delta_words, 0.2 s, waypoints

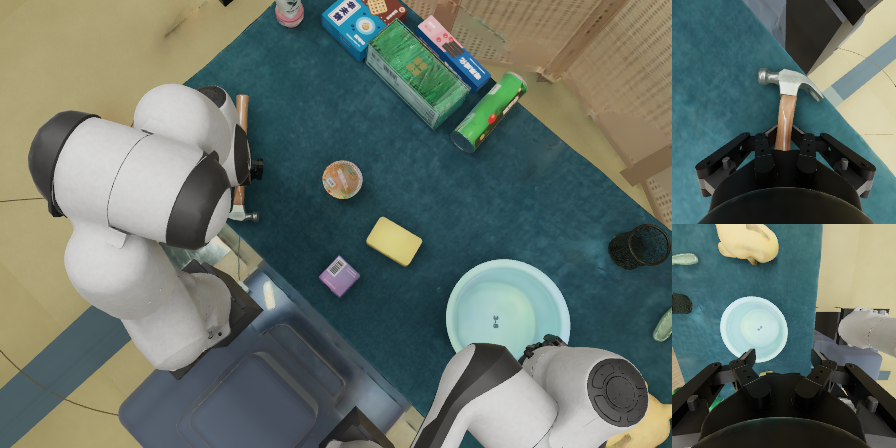R 288 921 -65, -2 100 -1, -71 -2 -71, 85. L -227 1222 342, 1 98 -19, -100 0 -8, 19. Camera 1238, 0 98 19, 100 0 0

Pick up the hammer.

L up 7 tipnear 1 open 29
